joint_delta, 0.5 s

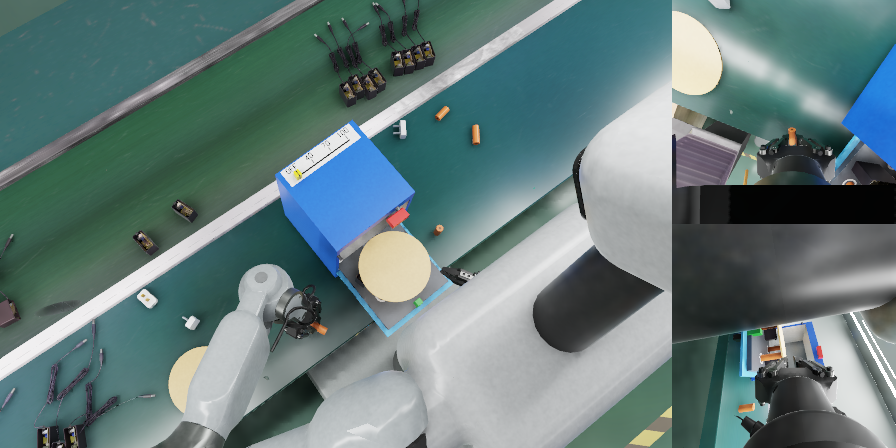R joints -122 54 1 102 -79 -9 55, 132 -76 156, 85 52 -2, 10 -12 99, 15. L joints 30 -27 42 -113 -151 16 -71, 206 198 39, -22 -14 -96, 45 -89 2, 15. Camera 89 247 1242, 22 -18 -96, -58 -81 1

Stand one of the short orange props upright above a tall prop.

R416459544654676554405499 L528530518379671423538485
